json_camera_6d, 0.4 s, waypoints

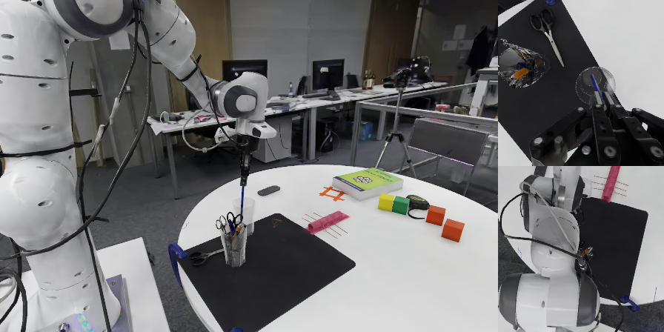R -18 53 919, -11 94 32, -3 -32 95, 7. Camera 579, -3 -93 -37
{"arm": {"position": [-0.018, 0.053, 0.919], "rotation": [-0.994, -0.095, -0.059, -0.025, -0.324, 0.946], "gripper": 0.007}}

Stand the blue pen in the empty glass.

{"arm": {"position": [-0.018, 0.068, 0.929], "rotation": [-0.995, -0.085, -0.052, -0.024, -0.307, 0.951], "gripper": 0.000}}
